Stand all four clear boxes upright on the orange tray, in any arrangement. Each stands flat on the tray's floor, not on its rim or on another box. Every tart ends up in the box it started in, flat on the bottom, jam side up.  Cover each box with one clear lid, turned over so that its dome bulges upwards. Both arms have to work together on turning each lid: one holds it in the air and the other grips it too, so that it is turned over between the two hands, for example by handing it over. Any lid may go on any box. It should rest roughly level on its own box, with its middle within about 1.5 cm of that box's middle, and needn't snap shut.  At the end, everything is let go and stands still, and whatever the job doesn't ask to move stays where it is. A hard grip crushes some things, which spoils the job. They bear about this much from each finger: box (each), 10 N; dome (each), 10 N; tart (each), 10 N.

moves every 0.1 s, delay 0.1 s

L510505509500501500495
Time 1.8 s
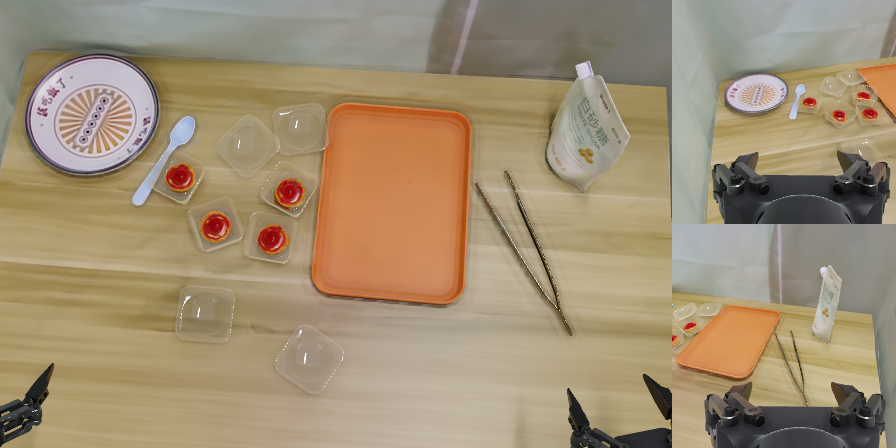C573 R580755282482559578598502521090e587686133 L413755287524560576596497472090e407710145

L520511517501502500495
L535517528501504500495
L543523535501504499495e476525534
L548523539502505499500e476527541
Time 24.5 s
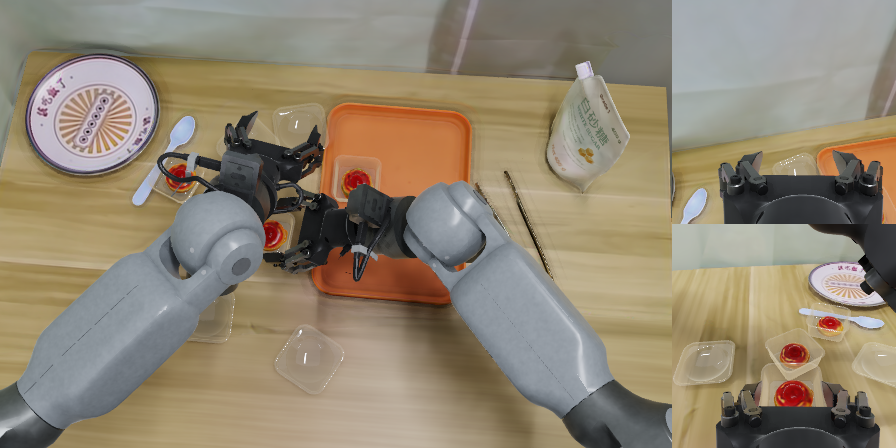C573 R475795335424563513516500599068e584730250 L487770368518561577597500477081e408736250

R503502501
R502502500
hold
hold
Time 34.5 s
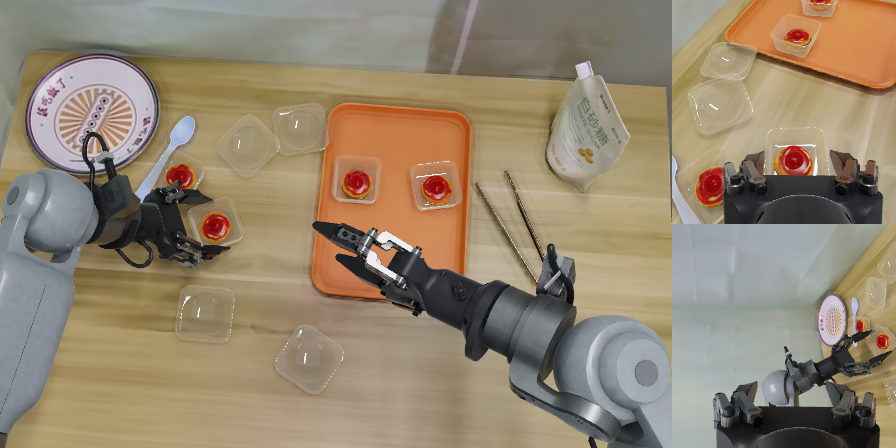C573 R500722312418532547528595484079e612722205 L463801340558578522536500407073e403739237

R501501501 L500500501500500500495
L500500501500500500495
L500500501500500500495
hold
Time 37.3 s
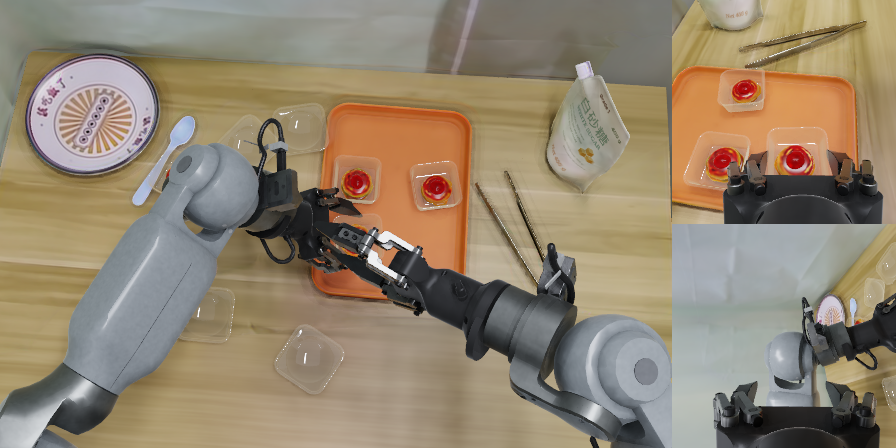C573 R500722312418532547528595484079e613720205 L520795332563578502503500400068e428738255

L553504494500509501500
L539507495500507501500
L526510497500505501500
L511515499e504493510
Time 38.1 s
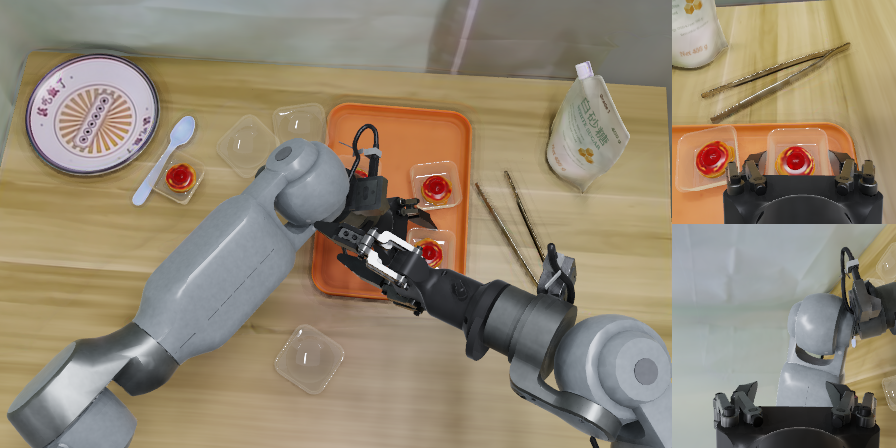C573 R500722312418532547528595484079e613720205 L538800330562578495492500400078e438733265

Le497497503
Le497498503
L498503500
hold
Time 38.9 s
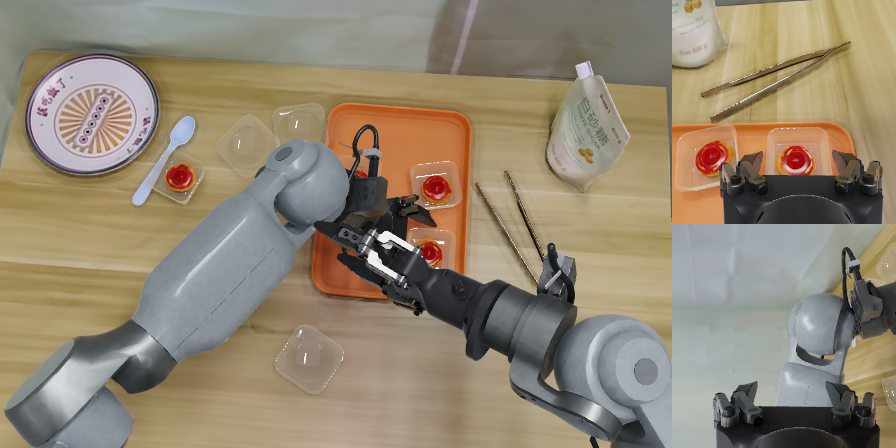C573 R500722312418532547528595484079e613720205 L537799329561579495493499400080e434733265

L475460505502497499500
L467452505503493497500
L452470506504486494500
L443490506505481492500e450516451
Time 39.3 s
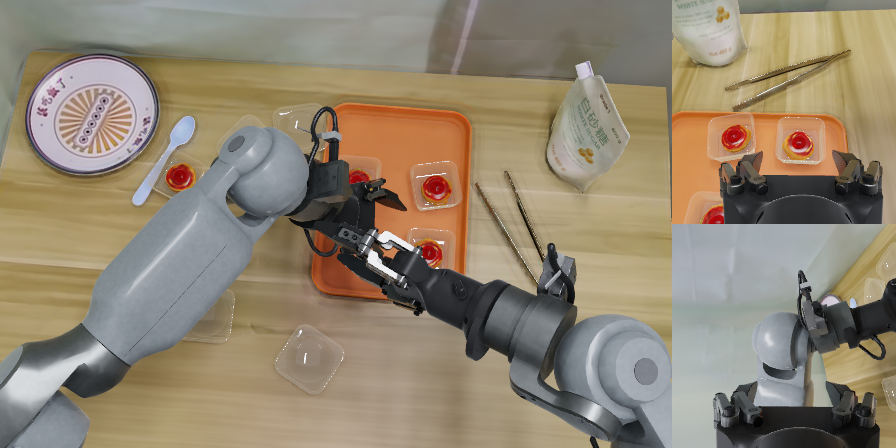C573 R500722312418532547528595484079e613720205 L523784333565576505504503400080e421734258

L435503504504478492500e455518439
L436502506505477492500
L437502506505477491500
L436503505505477491500
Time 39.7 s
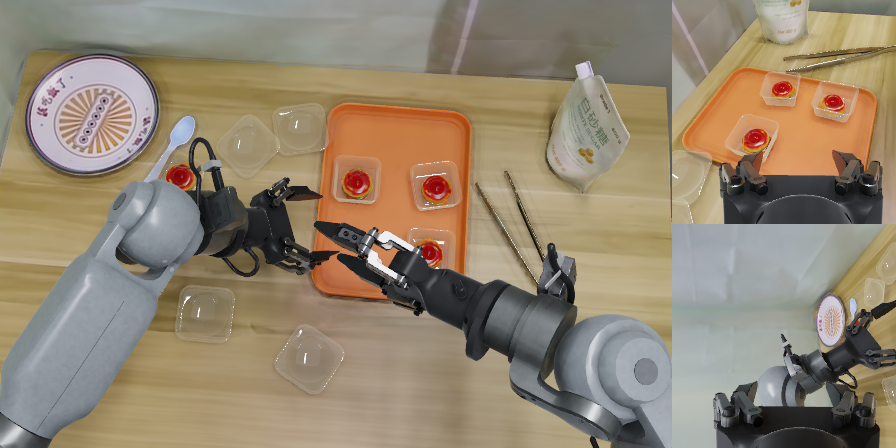C573 R500722312418532547528595484079e613720205 L496787337567567532538506408080e407740236

L434504506505477492500
L434504507505477492500
L433504507504477492500
L433505507504477492500
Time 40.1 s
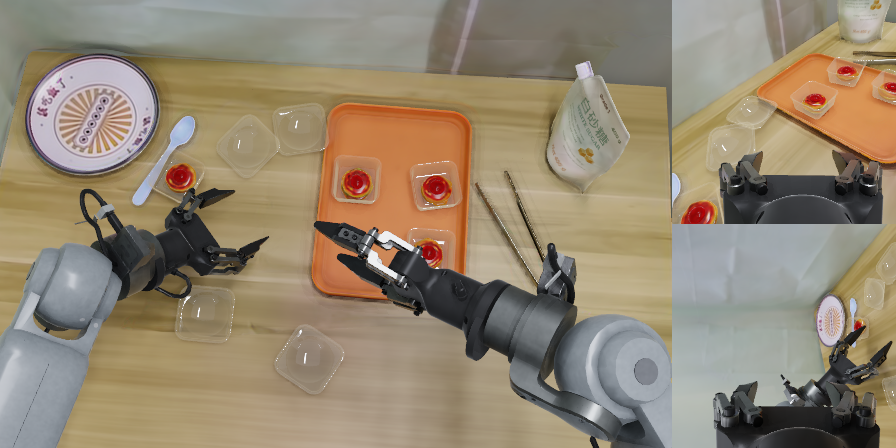C573 R500722312418532547528595484079e613720205 L468789341559556558567505426080e403743214

L435505507505477492500
L437506506504478492500
L450506504502483494500
L463504503502487496500e515504487
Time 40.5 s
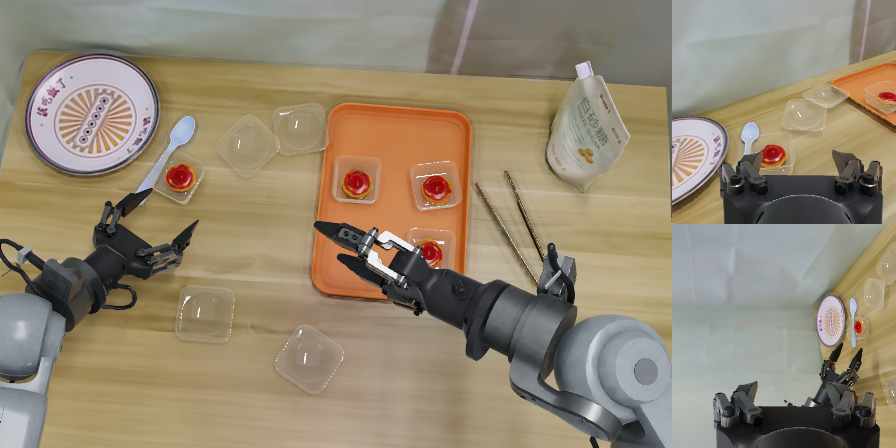C573 R500722312418532547528595484079e613720205 L443790344544547576586501449080e407744201

L483501502502494498500e511503494
L495502500
hold
hold
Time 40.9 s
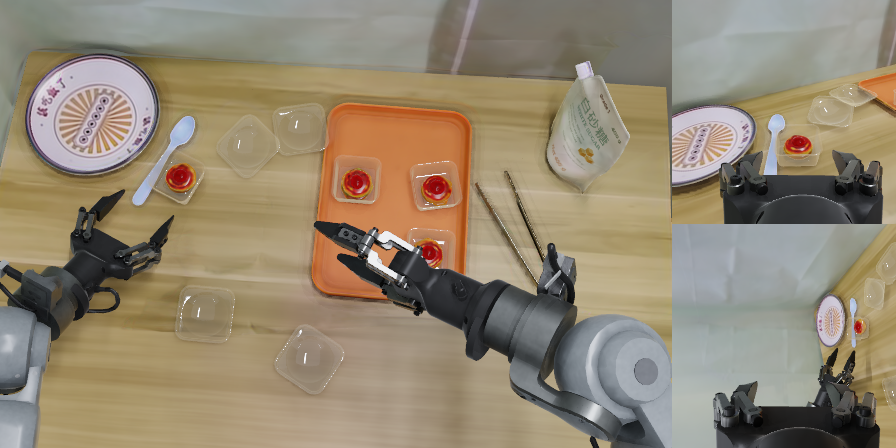C573 R500722312418532547528595484079e613720205 L439791345541545579589500454080e410745201

hold
L506505512499500500500
L512512524497500501500
L517517532
L517519534
L513518525499500500495
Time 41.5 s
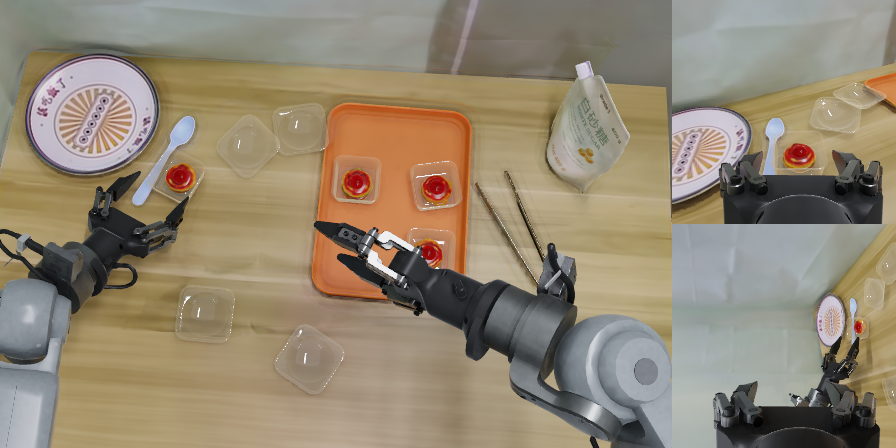C573 R500722312418532547528595484079e613720205 L445797356541547578589500454080e413747210

L509514518499500500495
L503508509499500500495
L501503503499500500495
L500501500500500500495
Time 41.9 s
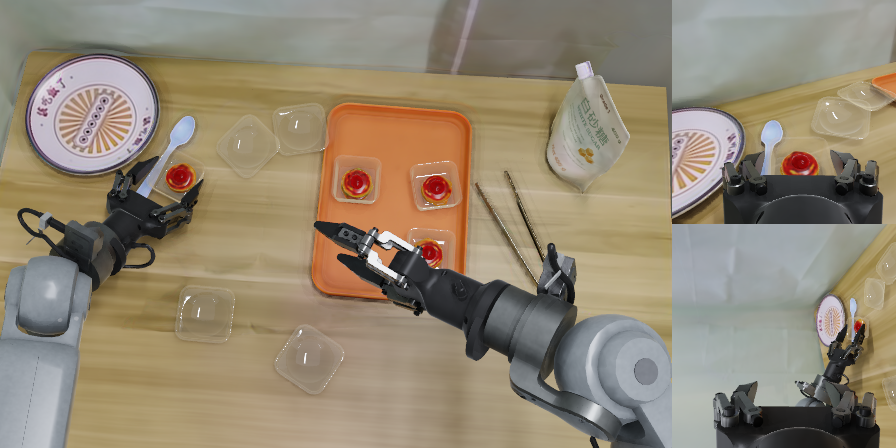C573 R500722312418532547528595484079e613720205 L447800361541548578589499454074e416748216

L500500500500500500495
L500500499500500501495
L500500499500500501495
L501500500500500500495
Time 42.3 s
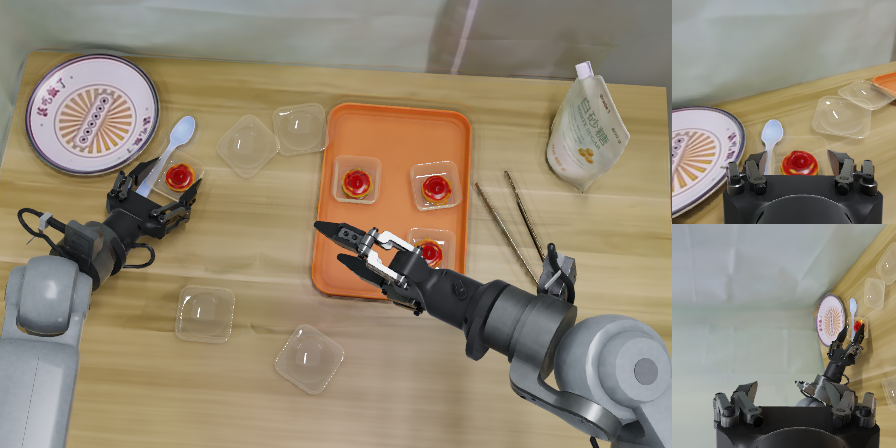C573 R500722312418532547528595484079e613720205 L447800361540548578589500454068e416748217

hold
L500495500
L500489500
L500485500500500500508e491497498
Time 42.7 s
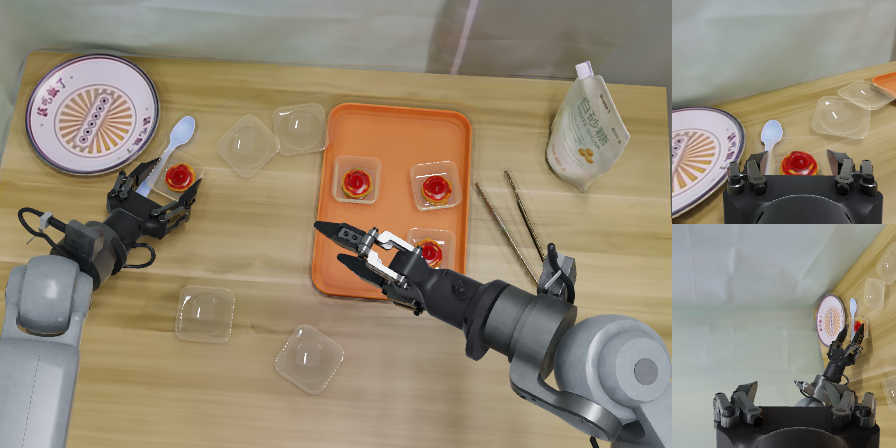C573 R500722312418532547528595484079e613720205 L447799361540549578589500454068e415747216

L500485500e491497498
L501491500
L502496500
hold
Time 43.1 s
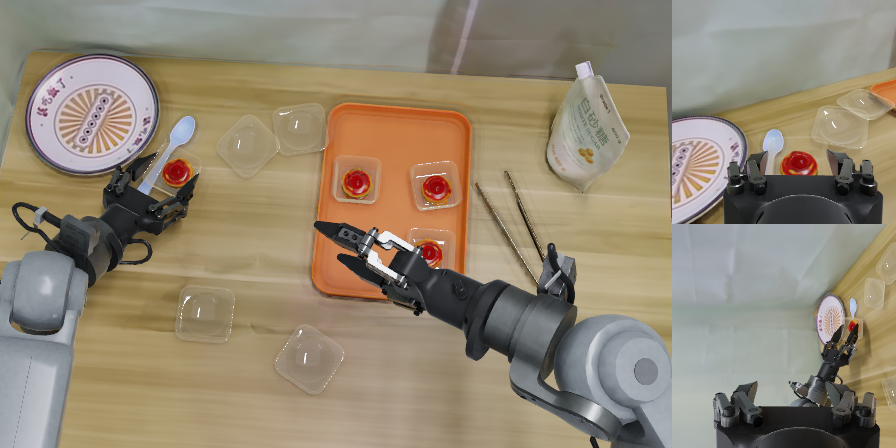C573 R500722312418532547528595484079e613720205 L447795361540549578589500454068e413747216

hold
L512499494501506500500
L524500488501513500500
L539501480500521500500
L548501476499525500500
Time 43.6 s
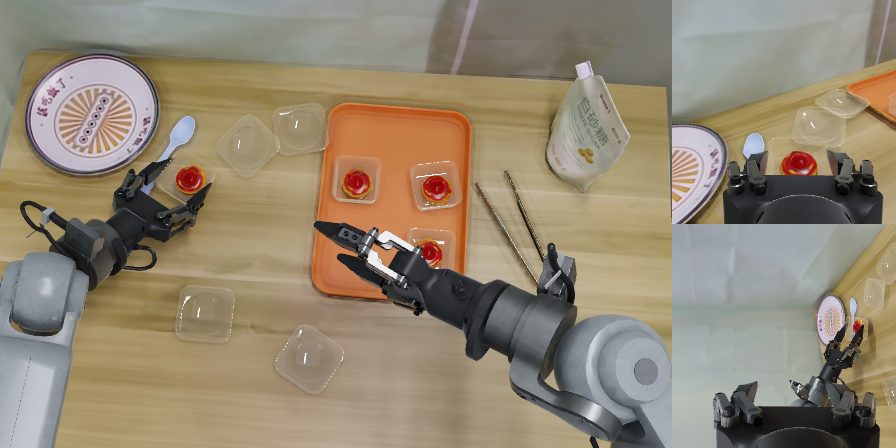C573 R500722312418532547528595484079e613720205 L457795355554548569579500439068e409745218

L553500475500528500500
L554501474500529501500
L553502476500528501500
L555501479500529500500
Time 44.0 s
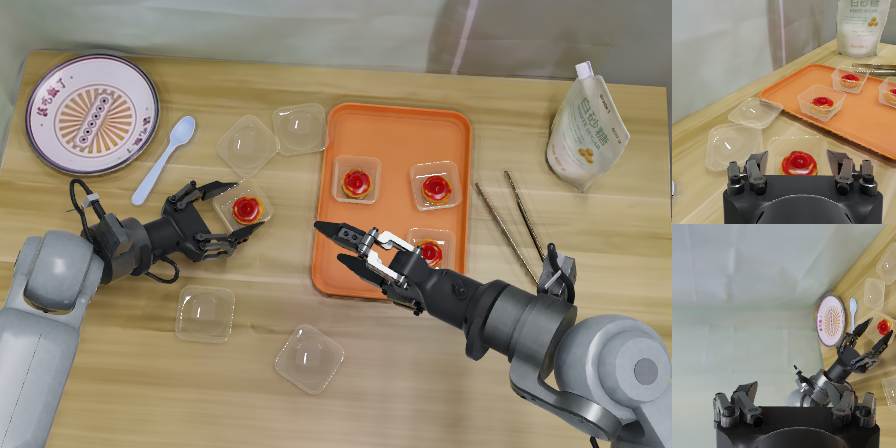C573 R500722312418532547528595484079e613720205 L480794343577548541547499412068e406742228

L556502481500529501500
L557501484500528501500
L551501486500525500500
L544502488500522500500
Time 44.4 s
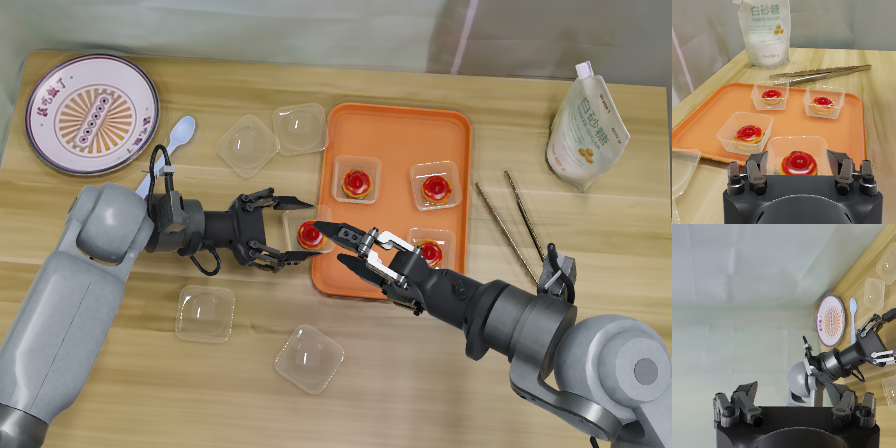C573 R500722312418532547528595484079e613720205 L503794335588547507508500400068e412740245

L528507492500515501500
L518510496500509501500
L506514498499504501500
L502514500e501495509
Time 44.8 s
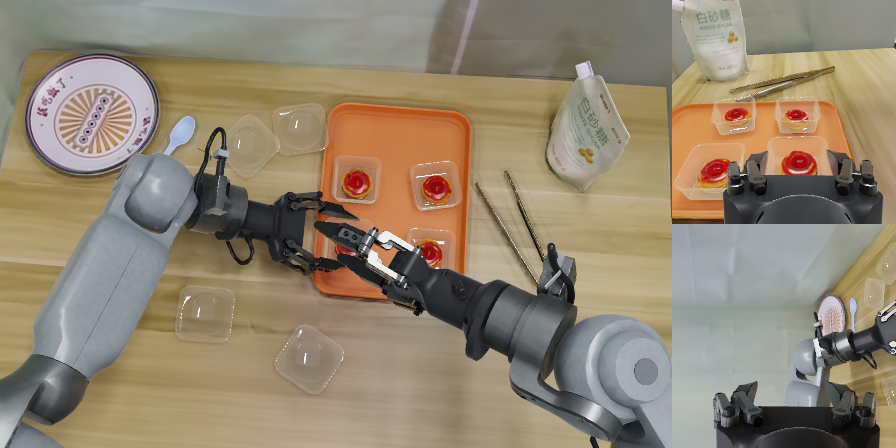C573 R500722312418532547528595484079e613720205 L512797332588548493492500400068e419737255

L498509500500500501514e495495507
L497504500500500501512
L500500501500500500509
hold
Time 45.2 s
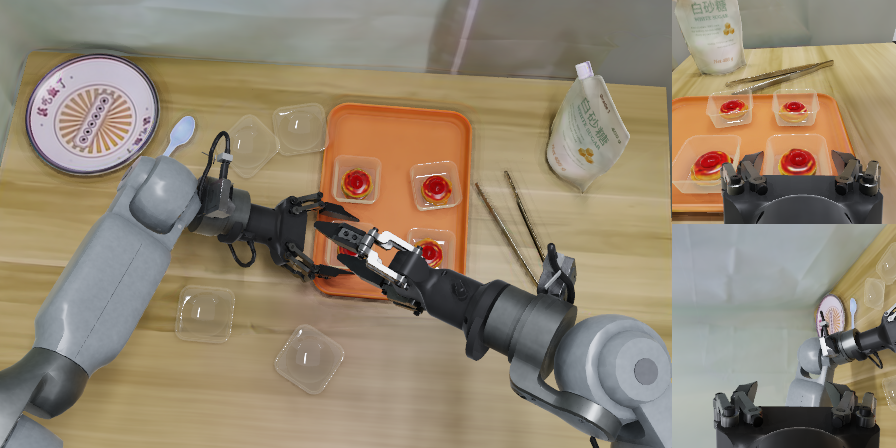C573 R500722312418532547528595484079e613720205 L511799332587548493493500400079e419736256

hold
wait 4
L490491500
L480481501
L466471508500495500510
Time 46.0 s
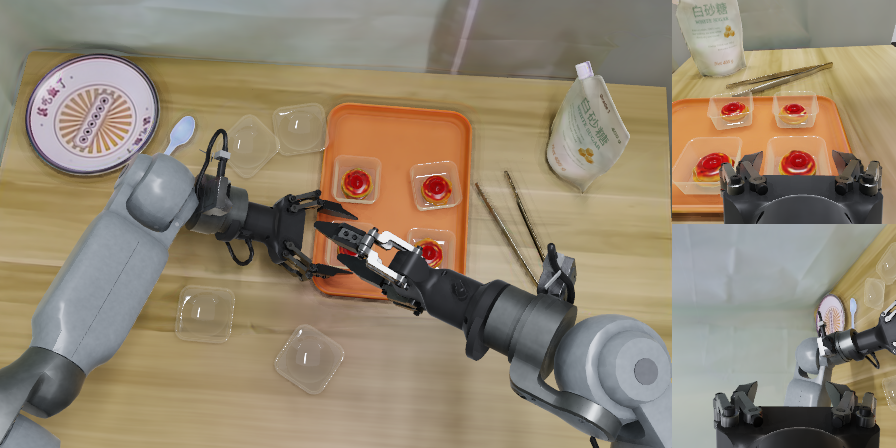C573 R500722312418532547528595484079e613720205 L508796332587548493493499400080e415736255

L461465512500491500510
L453480522500481500507
L449496531500473500500
L446509530498471500500e478505464
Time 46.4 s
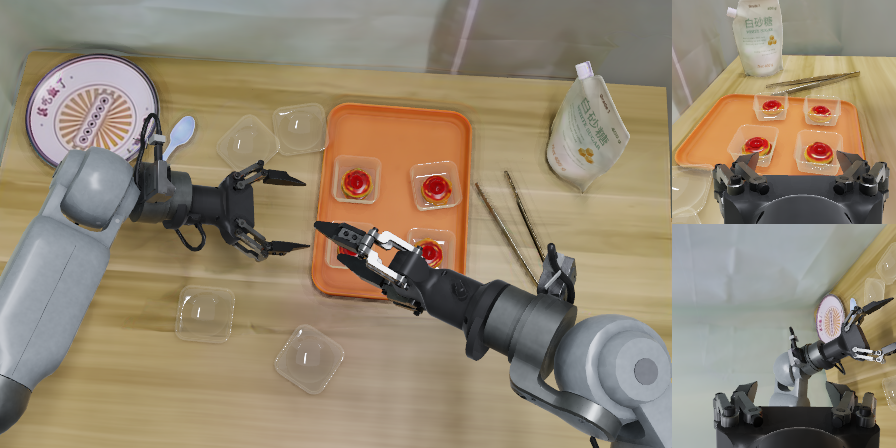C573 R500722312418532547528595484079e613720205 L489788342586548516519498402089e405735247

L446508531498470500500
L447508531498471500500
L450508529499472500500
L461505523499478500500
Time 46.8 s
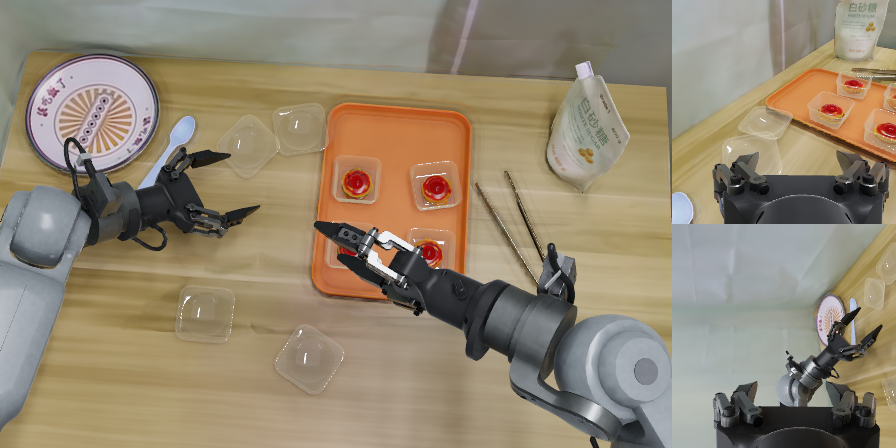C573 R500722312418532547528595484079e613720205 L467792357571550550559496419089e400738236

L474503514499485499500
L488500508500493499500
L496501501
hold
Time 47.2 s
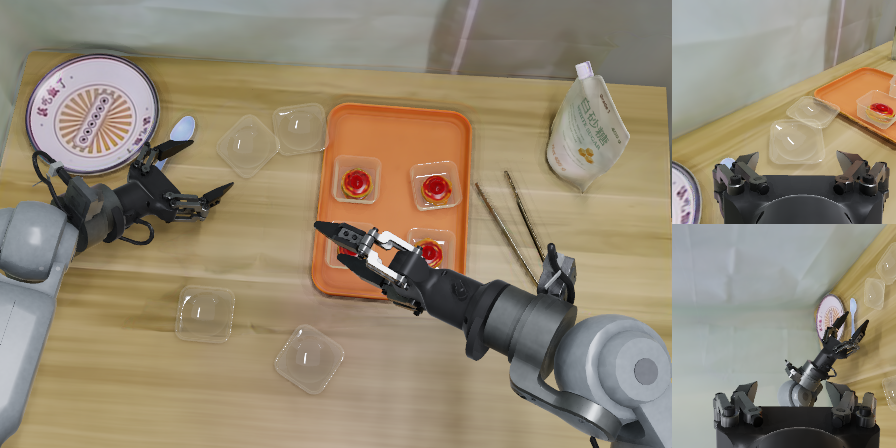C573 R500722312418532547528595484079e613720205 L461793361565549558569495428089e402740233

hold
L509507508499500501500
L518514517498500502500
L525519523
L524522525498500502500
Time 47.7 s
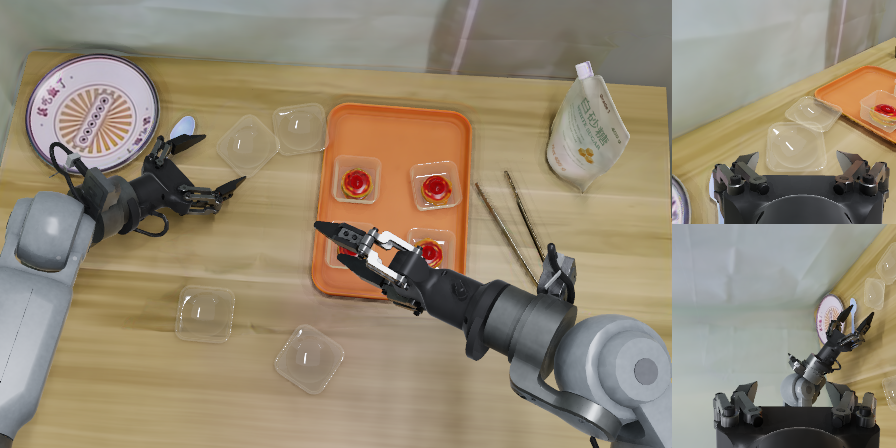C573 R500722312418532547528595484079e613720205 L467797367564551558569495428089e406740238

L518520519498499502495
L513513514500499501495
L504509506500500500495
L501504502499500500495
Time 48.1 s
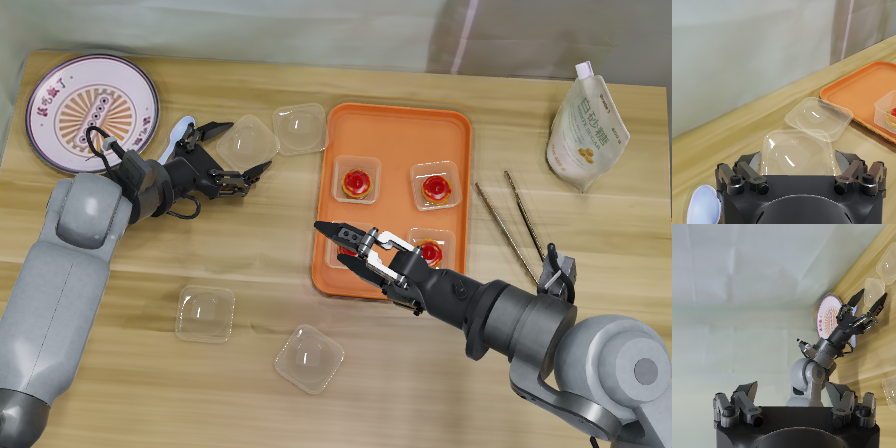C573 R500722312418532547528595484079e613720205 L474803372563552557569495428084e413740245

L498501501500500501495
L499500500500500500495
L500500500500500500495
L500500500500500500495
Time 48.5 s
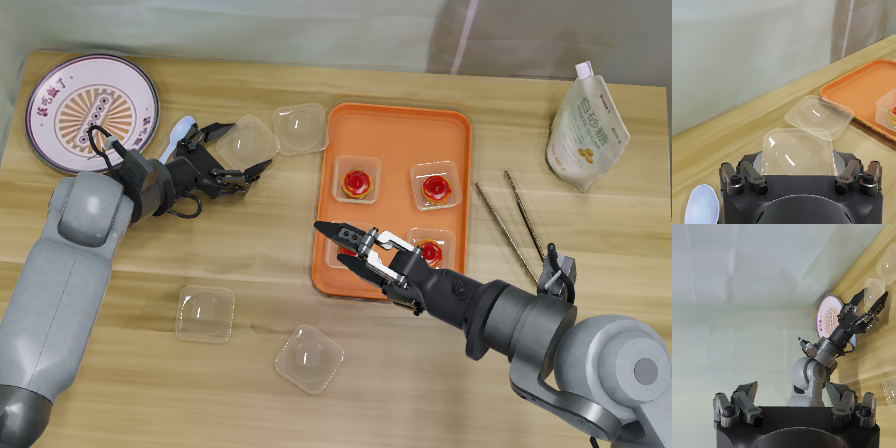C573 R500722312418532547528595484079e613720205 L473803373563552557569495428078e413740246

hold
hold
hold
L499500500500500500508
L499489500
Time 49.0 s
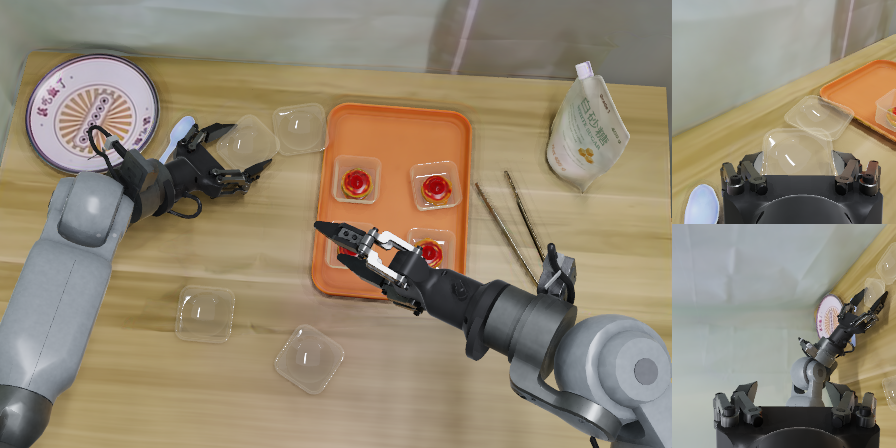C573 R500722312418532547528595484079e613720205 L473803373563552557569495428078e413740246

L500477500
L501469501
L502469501
L501482500
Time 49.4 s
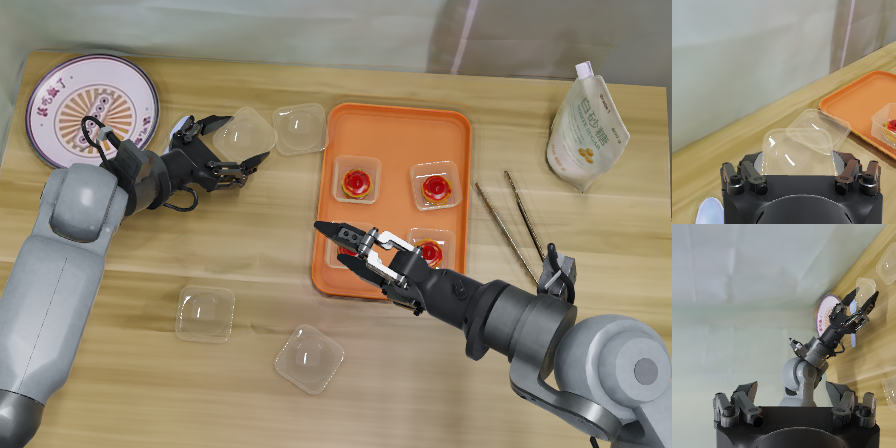C573 R500722312418532547528595484079e613720205 L473794373563553557570495428078e411739245

L502493500
hold
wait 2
R492498500496501507510 L502488491502500496500
R484497499493501514510 L502476483505500492500
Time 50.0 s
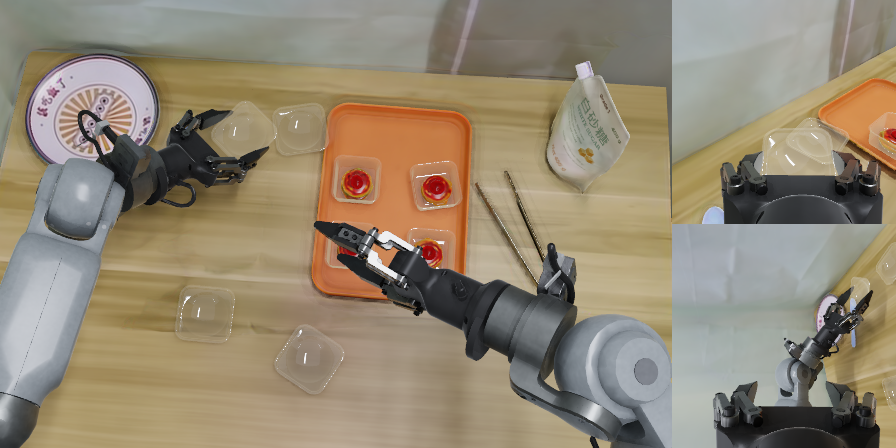C573 R499721312417530547525595483082e611722205 L474790372564550558569494428078e409740241

R474497498489500523508 L501462473509500488500
R468496498487500529500 L503452467511500485500
R473498499489501524500 L503448463511501483500
R479499498491501518500 L503446463511501483500
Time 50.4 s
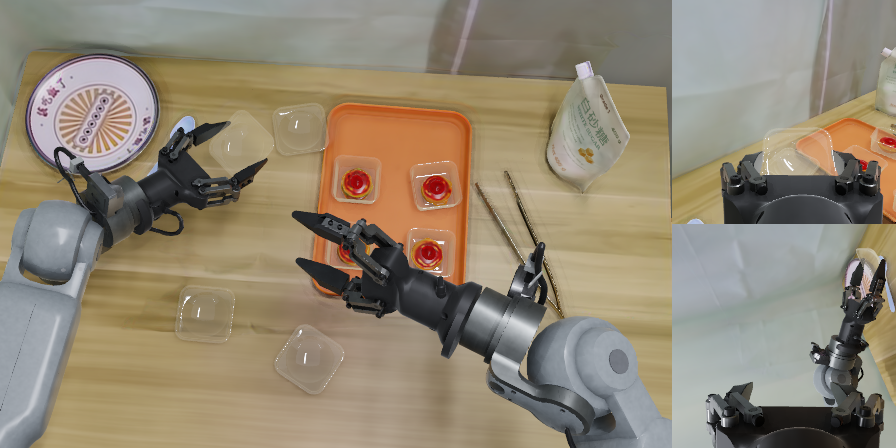C573 R489720312411508545492595469089e604730202 L475772359573527563567489427078e407743226

R488498499495500509500e490508498 L502447463511500483500
R495500499498500503500e499501501 L503447462512500483500
L503448462512500483500
L503448462511500483500
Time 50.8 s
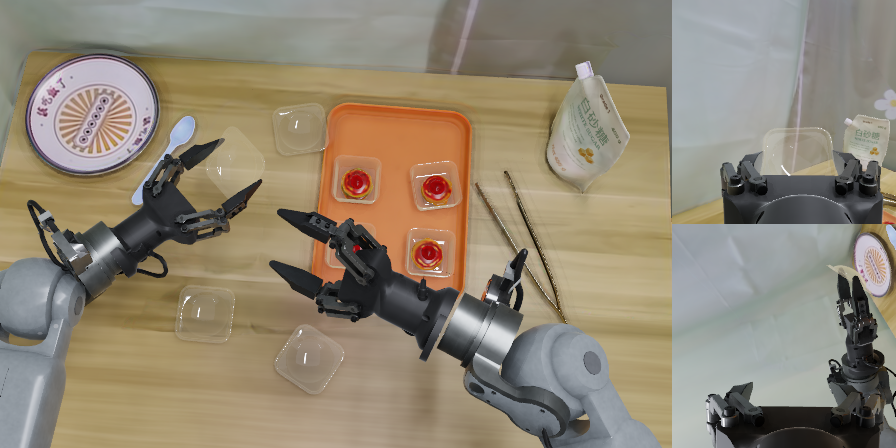C573 R486719312411502545484592465089e600733201 L475750344576497565564484424078e408745208

L503447462511500483500e519503463
L503447462511500483500e520502465
L502449464511499483500
L502451465511500484500
